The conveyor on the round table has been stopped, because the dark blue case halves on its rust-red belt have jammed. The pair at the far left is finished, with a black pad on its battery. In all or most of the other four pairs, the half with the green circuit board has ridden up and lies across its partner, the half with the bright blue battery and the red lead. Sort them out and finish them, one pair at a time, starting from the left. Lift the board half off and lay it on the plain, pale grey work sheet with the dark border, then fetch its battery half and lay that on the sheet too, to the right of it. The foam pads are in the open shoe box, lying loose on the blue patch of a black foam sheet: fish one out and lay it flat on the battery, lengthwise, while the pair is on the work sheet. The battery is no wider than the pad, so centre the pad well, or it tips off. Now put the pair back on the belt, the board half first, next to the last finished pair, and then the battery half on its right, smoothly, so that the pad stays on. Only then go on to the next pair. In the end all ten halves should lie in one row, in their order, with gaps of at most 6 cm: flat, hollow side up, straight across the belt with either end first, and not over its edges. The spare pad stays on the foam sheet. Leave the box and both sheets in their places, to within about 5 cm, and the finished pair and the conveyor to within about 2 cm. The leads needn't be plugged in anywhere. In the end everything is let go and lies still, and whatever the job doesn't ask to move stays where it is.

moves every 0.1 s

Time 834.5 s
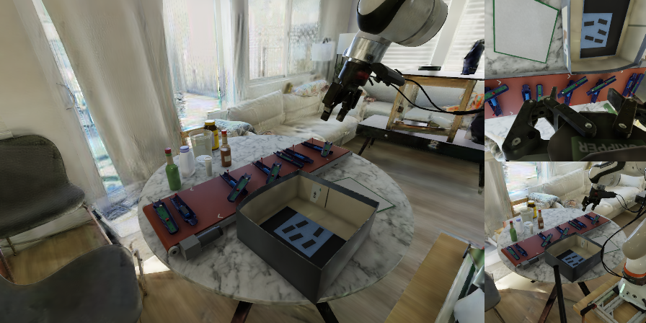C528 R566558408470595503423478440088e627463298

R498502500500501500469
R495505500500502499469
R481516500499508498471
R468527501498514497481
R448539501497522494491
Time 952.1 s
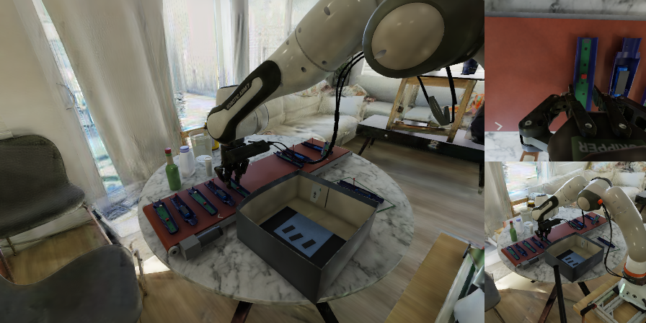C528 R489618415499600500420499440036e563498337

hold
hold
hold
hold
R501501501
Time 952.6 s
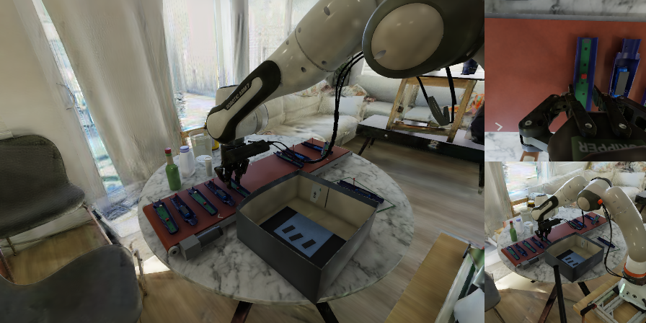C528 R490618415500600500421500439036e563499337

R501503500
R500503500501500500517
R500503500501500500516
R500499500501500500516
R499496500501500500510
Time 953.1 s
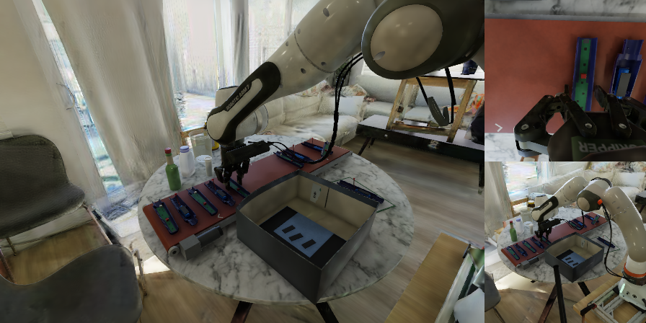C528 R490619415501600500421501439051e563498337

R502484500
R505473500
R522461499
R538451498
R563447495
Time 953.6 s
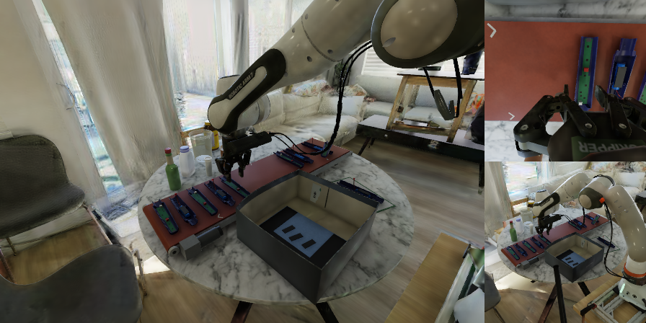C528 R493609418501600502420502440052e567494336

R582446490
R596453486498498501507
R603460482497497502507
R604474480498497502506
R602485479498497503500
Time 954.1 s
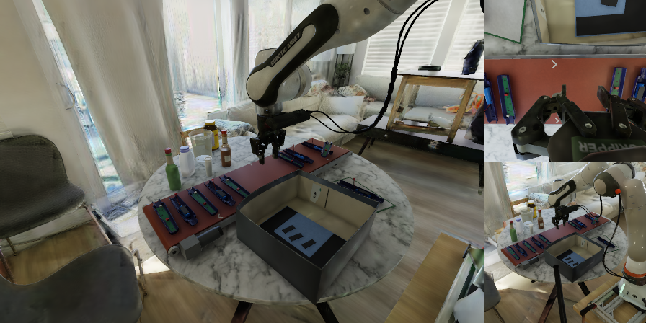C528 R525594419504600500419503442059e584477330

R598494479499497503500
R595498481500496504500
R593500483501496504500
R592501484502496505500
R591509484502496505500
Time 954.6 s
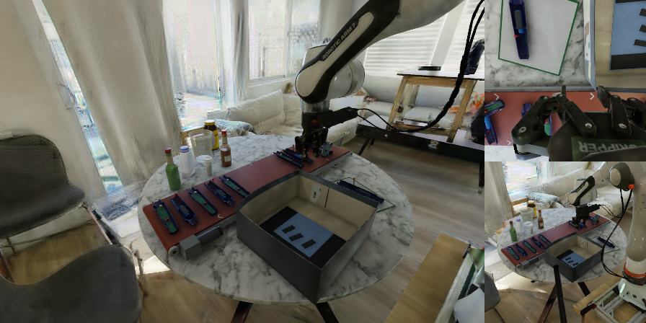C528 R562594417505600499418503442059e601469325

R590518484502496505500
R588528485502496505500
R587536486502496504500
R581540488502497504500
R574542489502497504500
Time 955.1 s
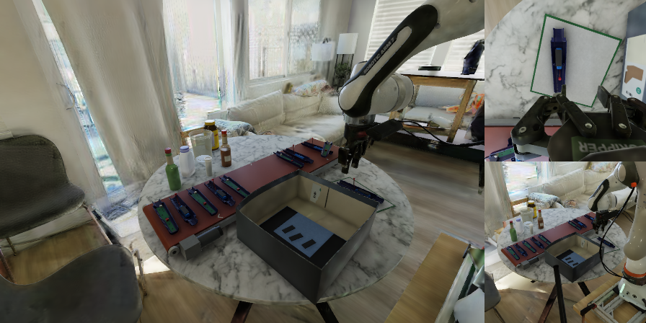C528 R596605414503600498419502442059e609467325

R555544492502497504500
R541546495503497503500
R523542497503498502500
R511539499503498501500
R503528499503498501500
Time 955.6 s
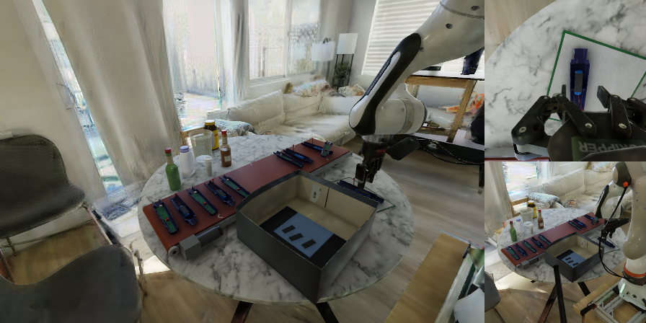C528 R609620412502600498419500441059e606470332

R501519500503498502500
R502509501503498502500
R503503503503499502500
R503500503503499502500
R502500503503499502500
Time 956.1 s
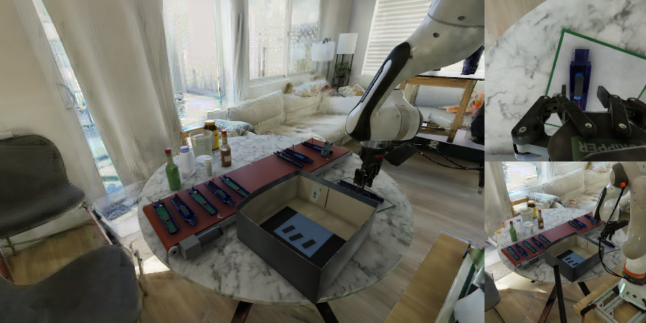C528 R609623412502600498420500441059e604472335

R502500502503499502500
R502501501503499502500
R502501500502499501500
R502501498
R501501497
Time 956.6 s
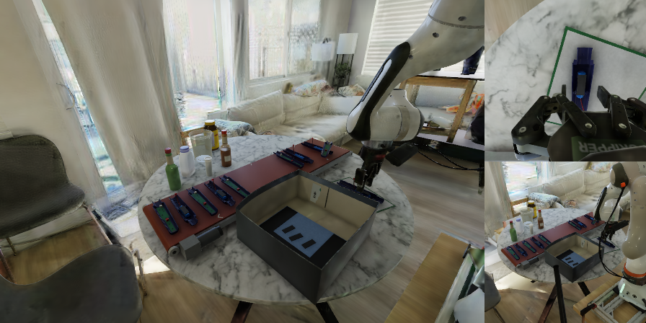C528 R610623413501600500420501440059e604472335

R500501497
hold
hold
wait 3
R499502501
R499506501
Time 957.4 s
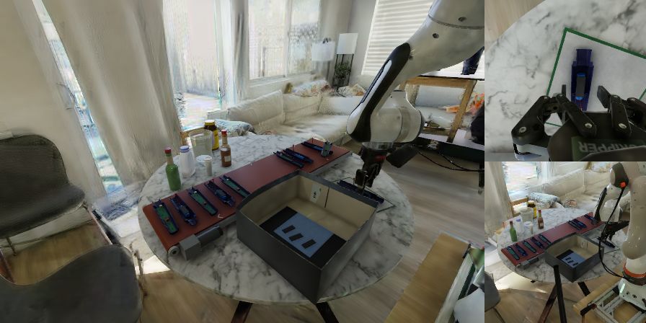C528 R609623412501600500420501440059e604472336

R499513501
R500520502500499500500
R501520502
R502517502
R501511504
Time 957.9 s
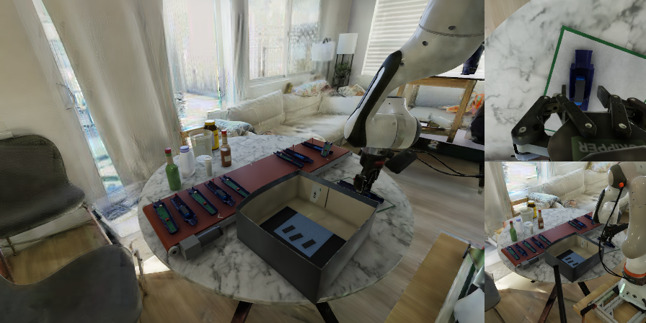C528 R609628412500600500420500440059e603474338

R501506505
R500503506
R500502506
R500502506500500500460
R500502505500500500460
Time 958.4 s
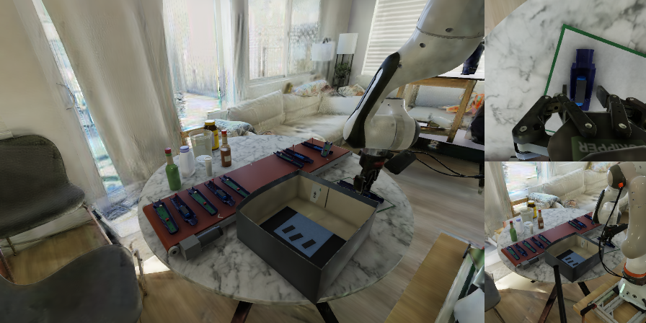C528 R609629412500600501420501439051e602475339

R501502504500500500460
R501501502500500500460
R499497500499500500462
R497495499499500500462
R488482499499500500462
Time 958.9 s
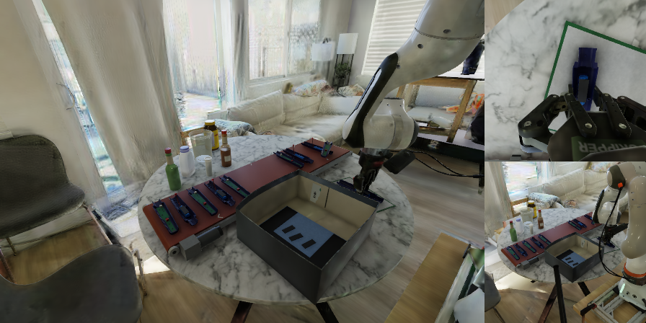C528 R609629414500600501421501439038e602475339

R480470499
R464456499
R451446497
R439440496
R434438495
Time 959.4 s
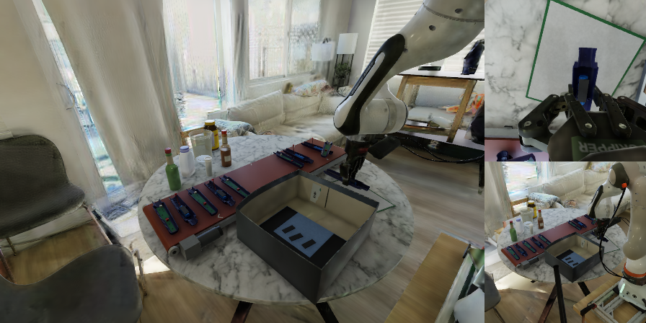C528 R593616417500600502422501438038e602471332

R433439494
R434441495498503499490
R436443496499503498490
R436444497499503498490
R436452498499502497490
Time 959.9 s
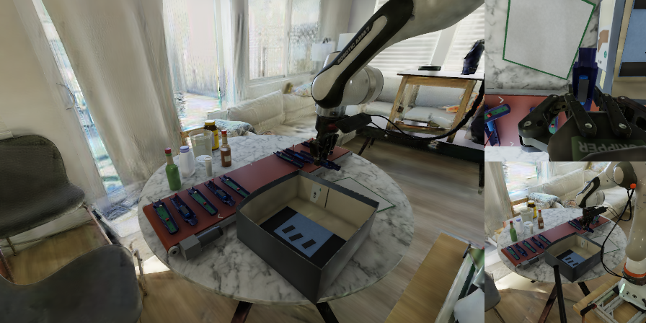C528 R565596418497600502422499437038e603468324

R437460499498502497490
R438474500499503496490
R438486503499503496490
R436496505499503495490
R434502506498503496490
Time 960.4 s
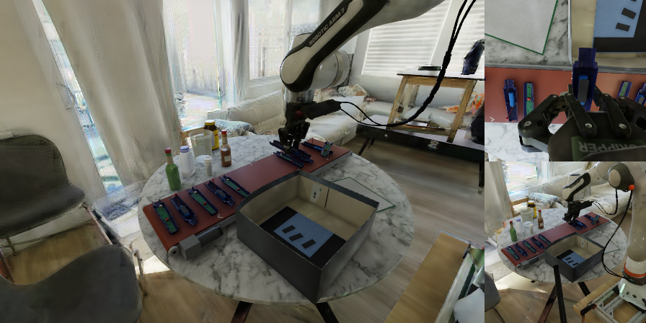C528 R539587419497600502423499436038e596470325

R432512507498504496490
R431520508498504496490
R436536508499504496490
R439549508499504496490
R451555507499504496490
